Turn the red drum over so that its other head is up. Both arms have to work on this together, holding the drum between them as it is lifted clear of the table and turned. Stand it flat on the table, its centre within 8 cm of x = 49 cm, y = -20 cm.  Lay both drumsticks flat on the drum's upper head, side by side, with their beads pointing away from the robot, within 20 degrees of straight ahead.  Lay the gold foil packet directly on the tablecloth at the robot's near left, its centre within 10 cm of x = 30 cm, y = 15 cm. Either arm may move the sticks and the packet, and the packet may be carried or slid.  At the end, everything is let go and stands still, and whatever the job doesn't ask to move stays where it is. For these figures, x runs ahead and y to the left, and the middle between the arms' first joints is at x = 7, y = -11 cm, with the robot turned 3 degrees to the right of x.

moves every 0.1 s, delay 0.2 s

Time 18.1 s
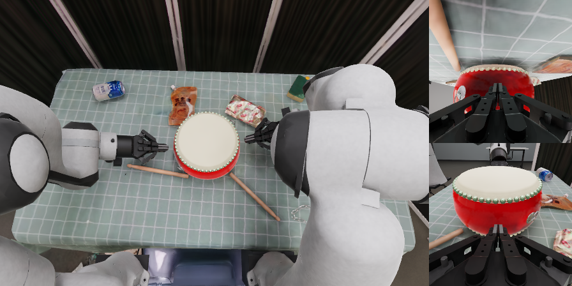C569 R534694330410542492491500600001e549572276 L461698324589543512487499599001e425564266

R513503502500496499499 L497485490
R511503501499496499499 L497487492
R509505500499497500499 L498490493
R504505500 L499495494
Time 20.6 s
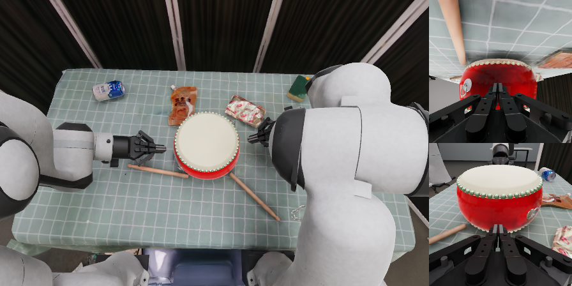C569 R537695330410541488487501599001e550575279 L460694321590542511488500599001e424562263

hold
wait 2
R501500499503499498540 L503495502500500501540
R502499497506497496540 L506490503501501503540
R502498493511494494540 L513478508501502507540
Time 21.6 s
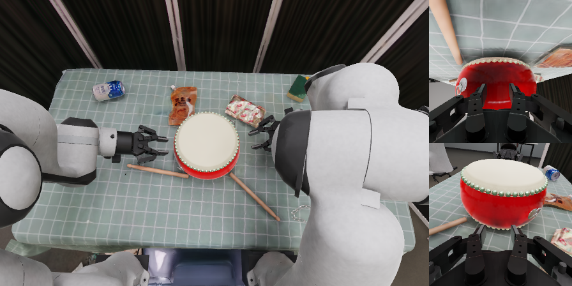C569 R538695329414549488481490598047e550571275 L464691325587548508491499600049e427559259

R502497489514491493500 L518452508503503515524
R502498491510493495500 L513462504503502511513
R501497491510493495500 L515463506503502511500
R502497491511492495500 L516465507502502512500
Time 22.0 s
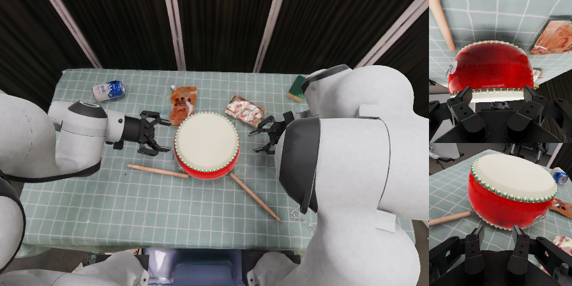C569 R538694326418556488473479594047e549566269 L470680329581559505496496600085e429555248

R503497490512490494500 L520463511502503514500
R501497492509493495500 L516470509502502511500
R501496492509492495500 L520471512502502511500
R502496491510491495500 L522475514502503513500
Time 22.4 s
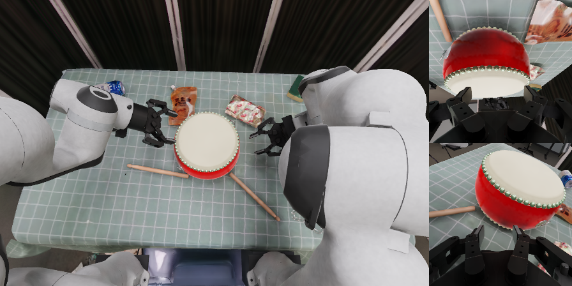C569 R539693324422561488464472589047e549563265 L476671333574567502502495600085e431552241

R503496490512490494500 L526475518502504515500
R502497492509492496500 L520479514502502511500
R501496491509492496500 L524483517502503511500
R501496490510491495500 L524489519502503512500
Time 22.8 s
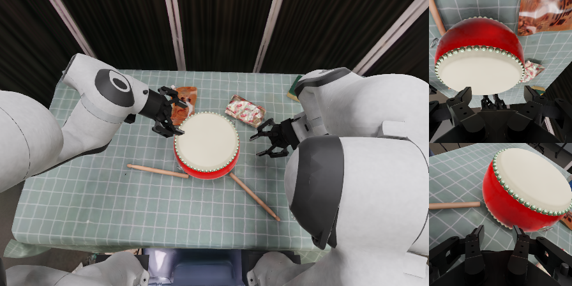C569 R540693323426566487456467583047e549561261 L483666336566575500507494600085e432552239

R502496490511489494500 L529491525502504514500
R501496491508492496500 L524495522501503510500
R500495491508491496500 L527500525500503510500
R502496491509490495500 L528504528500504511500
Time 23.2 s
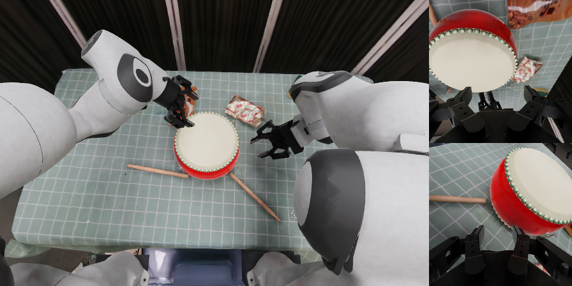C569 R541692321431571487447462576047e551558256 L491662341556583498513494599085e435552240

R503497490510489494500 L532505532500504512500
R501497492508492496500 L526503527500503509500
R501496491508491497500 L529505527500503509500
R502496490508489496500 L529508527499504511500
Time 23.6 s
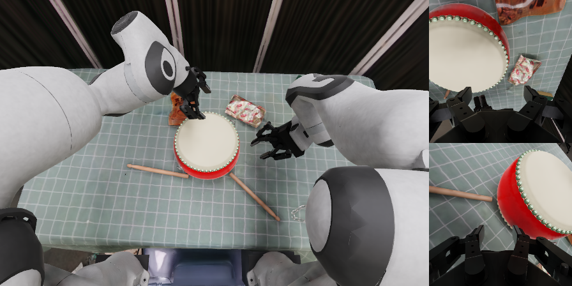C569 R542691319437577488437459566047e552555250 L501662348545589495519495598085e440555248

R503496490509488495500 L533508529499505512500
R501496492507491497500 L526505524498504509500
R500496491507491497500 L527510525498504509500
R501497490507489496500 L526515526498505511500
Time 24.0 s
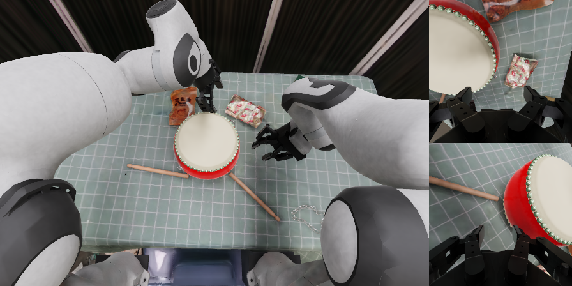C569 R542690317443581487428458556047e555553245 L510665354534594493525498597085e445560257

R502497489508487495500 L529519528498506513500
R500497491506491497500 L523514523498504510500
R499497491506490497500 L523518524498504510500
R500497490506489496500 L520523524498505511500
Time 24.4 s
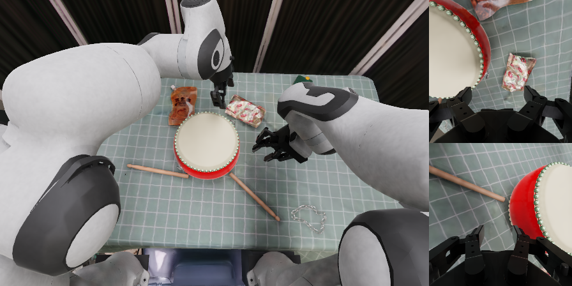C569 R543689315449585487421458544047e557552240 L519670358523597489532503595085e452567265

R501498490507487495500 L521527526498506513500
R499498492505490496500 L516519523499504509500
R499498491505489496500 L518522523498503509500
R500498490506488496500 L517525523498504511500
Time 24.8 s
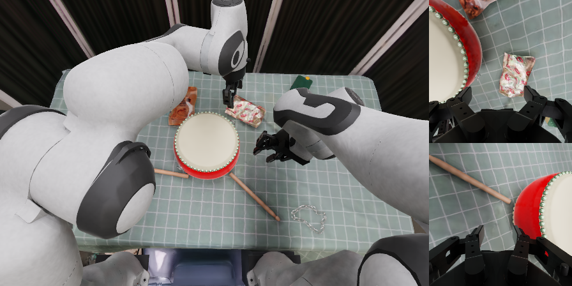C569 R544689313454588487415460534047e559551236 L524677362513598486537508593085e458576273

R500498489506487495500 L518528525498505513500
R500497487507484494500 L521533526498505513500
R501496485507482494500 L524537527498506512500
R500497487506486495500 L519529524500504509500
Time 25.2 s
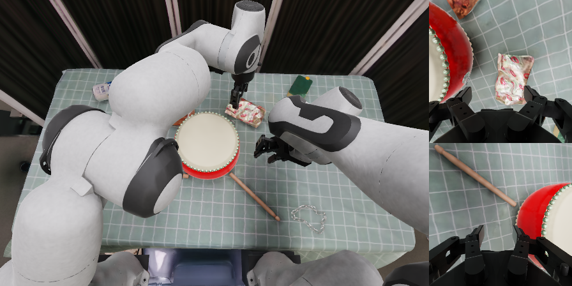C569 R545688311462592487408465518047e562551231 L530688366500598481542517589085e467592280

R502497486505484495500 L512523521501502506500
R504497485505482494500 L505516516502500503500
R506497484505480492500 L500503513502499502500
R506496483505478492500 L497494510
